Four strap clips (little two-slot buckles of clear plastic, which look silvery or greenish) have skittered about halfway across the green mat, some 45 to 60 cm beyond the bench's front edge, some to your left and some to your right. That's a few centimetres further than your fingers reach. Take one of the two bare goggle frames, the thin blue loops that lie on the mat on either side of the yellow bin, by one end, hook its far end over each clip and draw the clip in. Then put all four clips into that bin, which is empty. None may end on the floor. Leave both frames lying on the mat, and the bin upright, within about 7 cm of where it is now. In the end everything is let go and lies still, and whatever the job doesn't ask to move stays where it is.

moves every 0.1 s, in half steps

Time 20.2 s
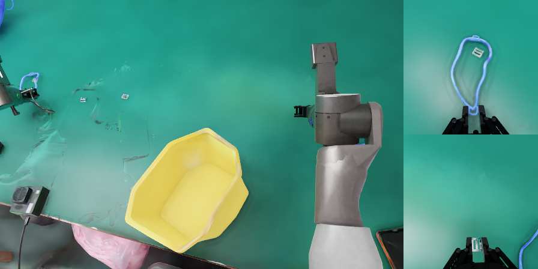C559 R544651356505579561600500491015e533614238 L331664397469576557590504544015e359603281

R391450441496484499490 L509508473
R392450430493482496490e600456464 L515504442
R374444418490478494490e589452476 L519504418
R359442408488476495490e567456486 L522506407
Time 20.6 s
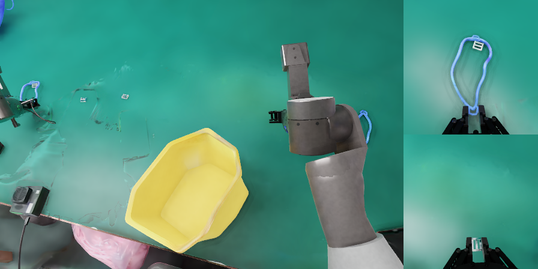C559 R530644349501579561600501498015e543611234 L334665388469576556590504544015e356609272

R353442403488474495490e545464498 L522506407
R352446406490474494490e518480505 L522506407
R358450414493476496490 L524508406
R371464429496480499490 L526508406
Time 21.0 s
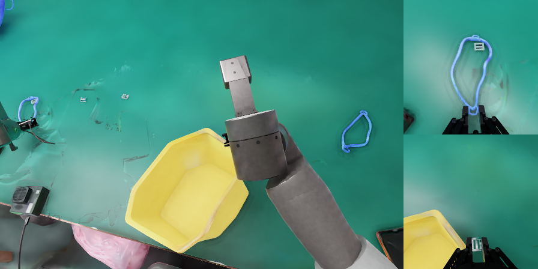C559 R504634332494584554599499512015e547607234 L338665370469576557590504544015e352615254

R383476436498482499490e531438539 L526506406498500499490
R385486436497482497490 L518504431
R396490439496482495490 L511504456
R407514449497484497490 L505492480
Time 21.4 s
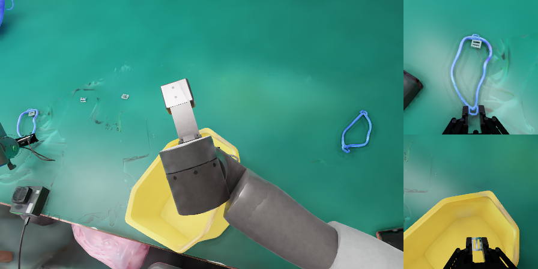C559 R478632317487586549597501524015e552595244 L342665356469577556590504544015e351618242

R420536458499486496490e483480536 L502484491
R448582471498492499490e486506510 L491472506502496501490
R473608485 L483468513504490501490
R495620489 L455482541507484502490
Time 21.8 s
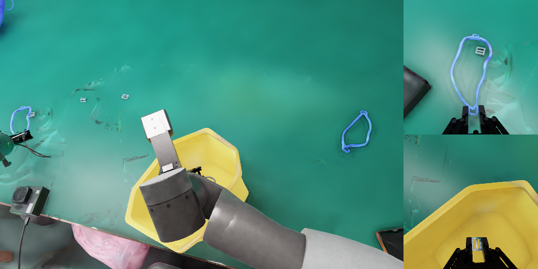C559 R469648313485586549596500529015e549596246 L339661358466576556588504548015e351618244

R497614488 L428500563507482504490
R500584494 L416510571505480505490
R500562494 L417508568505480505490
R498530499500500500521 L439516552505486503490
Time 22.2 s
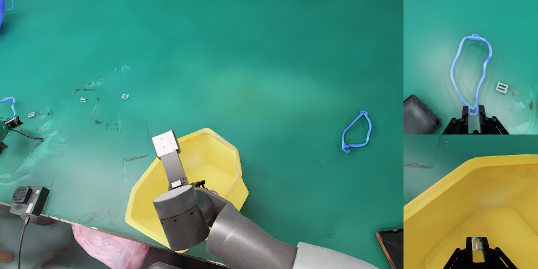C559 R469663312486587548596500529016e548600242 L324662370456572554580505559015e352616255

R499512498500500500521 L460524536505490503490
R498500501500500500517 L482532517
L495534505
L501524502
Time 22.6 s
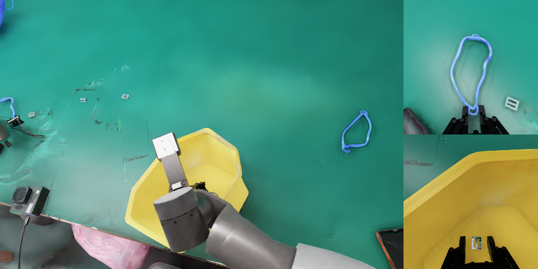C559 R468663312486587548596500529034e548601242 L320667374453571553578505562015e354615259

L502510499
L502500501
hold
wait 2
R501466502 L501500502500500500520
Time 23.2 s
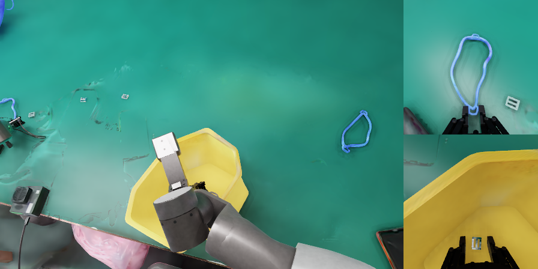C559 R468663312486587548596500529034e548601242 L320668374454571553578505562015e354615260

R500432500 L500500500500500500520
R497386505 L500496500500500500516
R499362504 L500492500
R524366506507500502500 L500482500497510497500
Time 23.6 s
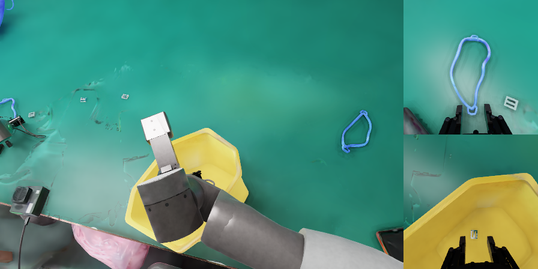C559 R469642311486587547596500529034e550594245 L321668374455571554579504561033e353614259

R546382502509504502500e551424503 L500472500495518495500
R595428493508512500500e578428458 L502464506493528496500
R626456491514516498500 L512466513490538494500
R644484481513520501500 L520480521490540494500
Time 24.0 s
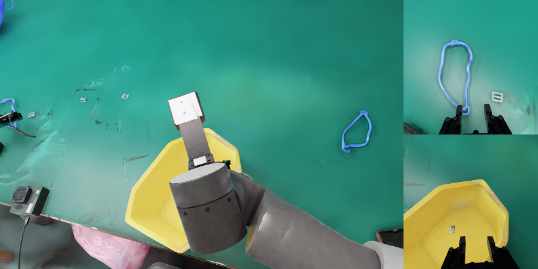C559 R488628310489583554598499521034e563582235 L324662376472576558591503541033e346609259

R645492475511520501500 L530496527490538494500
R648496474509520502500 L530506525491532496500
R646496475511520501500 L523504525493526498500
R633496478508518500500 L515504517495518497500
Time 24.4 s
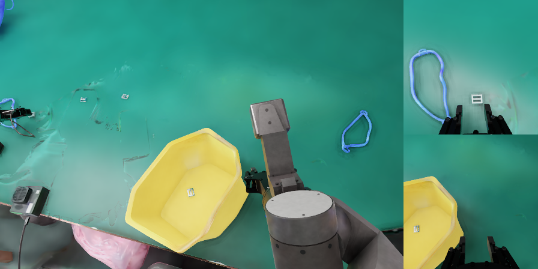C559 R516627306495579562600500508034e575574209 L330663381488580558598501520033e342602263

R618498476506516498500 L507502511498512499500
R585498483506512498500 L499498504
R556500487502508499500
R523502492
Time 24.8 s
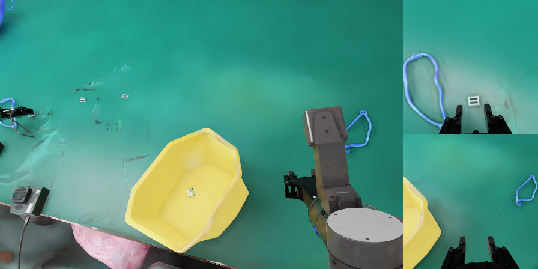C559 R530626303499577564600500502034e576567195 L331663382490581558599500516033e341600264

R510500497
hold
hold
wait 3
L502516508500494500500
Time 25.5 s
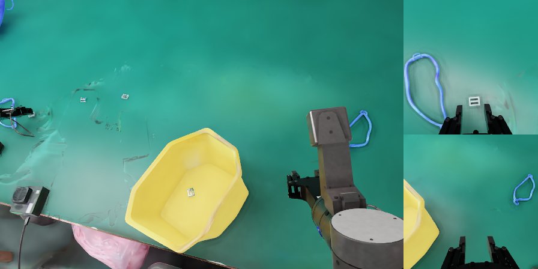C559 R531626303499577564600500501034e576566195 L330663382489581558599501517033e341600264

L502532516500488500500
L507532517499490498500
L506522513499494498500
L501512510
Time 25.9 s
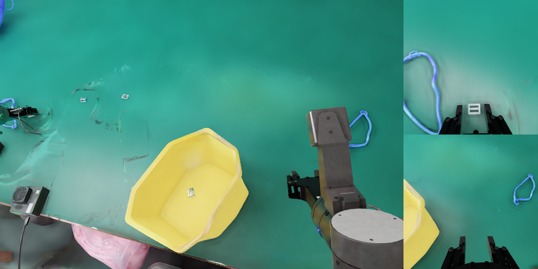C559 R531626303499577564600500501034e576566195 L331668385486581557597500522033e346602268

L502512508
L502508506500500500467
L502506501498500501467
L502504499498500501479
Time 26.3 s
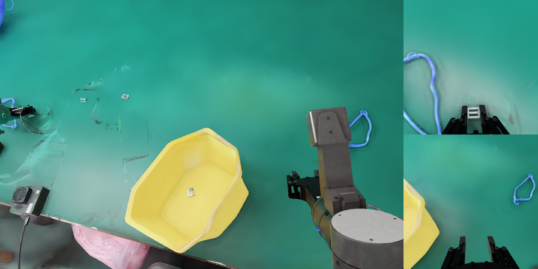C559 R531626303499577564600500501034e576566195 L331669386486581557597501523018e346602269

L502504499500500500483
L502504499500500500483
L502504499500500500483
L503486497
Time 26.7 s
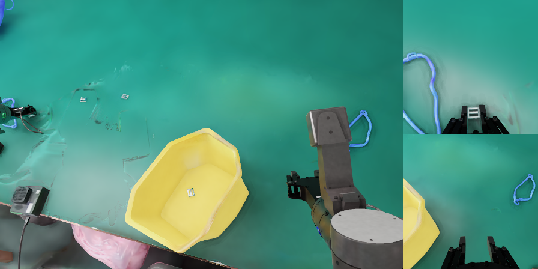C559 R531626303499577564600500501034e576566195 L331669386486581557597501523018e346602269

L505468496
L513444494
L518432489
L513456494
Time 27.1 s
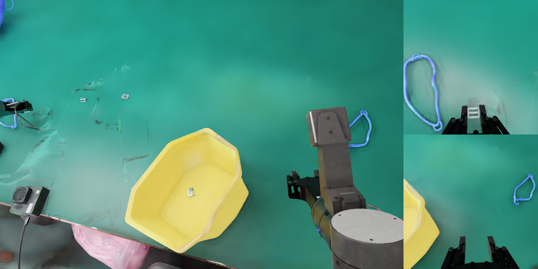C559 R531626303499577564600500501034e576566195 L334660384486581557597501523018e345602267

L502482501e489490497
L498498499e491490498
L494498500
L498496501
